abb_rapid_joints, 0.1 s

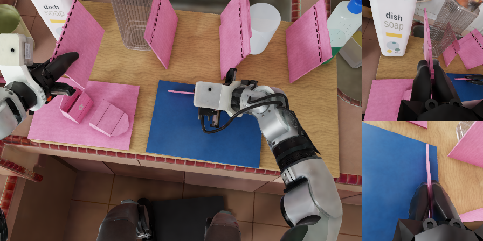R joints -40 -39 34 33 4 -7 48, 373 -107 32, 45 63 -63, 88 -22 41, 2. L joints -41 39 1 2 -69 64 9, 406 129 156, 77 -44 -47, -30 -89 34, 3. Camera 91 -47 698, 32 -3 -95, -9 -100 0
T_ROB_R: MoveAbsJ [-39.6,-39.0,34.0,32.7,4.3,-6.7,47.6], vmax, fine, tool0;
T_ROB_R: g_MoveTo 2.1;
T_ROB_L: MoveAbsJ [-40.9,39.2,0.6,2.0,-68.6,64.4,8.9], vmax, fine, tool0;
T_ROB_L: g_MoveTo 2.7;

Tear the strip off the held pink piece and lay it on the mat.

T_ROB_R: MoveAbsJ [-40.2,-38.9,34.5,32.2,3.7,-6.3,47.7], vmax, fine, tool0;
T_ROB_R: g_MoveTo 0.0;
T_ROB_L: MoveAbsJ [-48.2,33.8,-11.3,22.8,-53.5,49.7,-4.4], vmax, fine, tool0;
T_ROB_L: g_MoveTo 0.0;
